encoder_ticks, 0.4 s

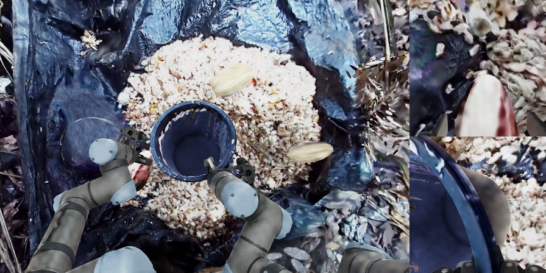R joints -46 -99 -131 -18 77 123, 498 -64 182, 42 9 -90, -90 -13 -43, 21. L joints -83 -129 -103 -30 82 42, 664 189 40, 15 -13 -98, -59 -81 1, 88. Camera 344 1 1057, 31 -9 -95, -28 -96 0
1529,921,555,1846,2925,3450,21,1102,580,880,1703,2980,2529,88

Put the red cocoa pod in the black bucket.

1521,915,511,1930,2931,3444,0,1093,524,978,1561,2994,2521,88
